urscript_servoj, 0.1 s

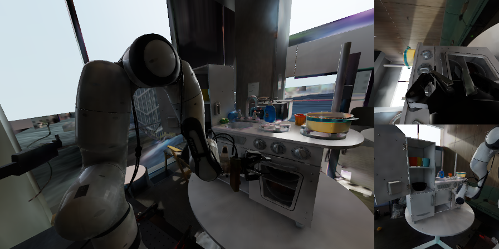R joints -31 15 14 -144 -136 105 69, 515 -327 330, 51 -86 -4, -6 1 -100, 61. Camera -75 -370 681, 75 61 -24, 60 -79 -11
servoj([-0.5476, 0.2667, 0.2433, -2.5118, -2.3821, 1.8382, 1.2118])
rq_move(76)

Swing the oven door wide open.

servoj([-0.5476, 0.2671, 0.2433, -2.5112, -2.3821, 1.8379, 1.2108])
rq_move(86)
